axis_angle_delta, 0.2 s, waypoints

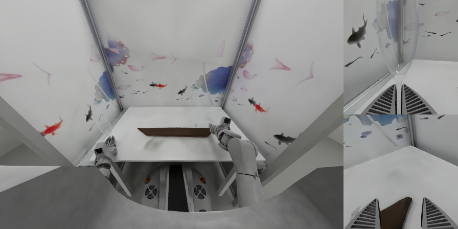R 338 -312 77, 84 -24 -49, -37 -91 -20, 78. L 244 460 57, 94 34 -10, 34 -94 0, 9. Base. Camera -237 23 577, 83 0 -55, 0 -100 -1

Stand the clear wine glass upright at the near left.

right position: 0.0 0.0 -0.5; rotation: 0.80 0.02 -0.60 3.2; gripper: 8.0
left position: 0.1 0.0 0.0; rotation: -0.21 0.08 -0.97 0.1; gripper: 0.3
base: 0.0 0.0 0.0
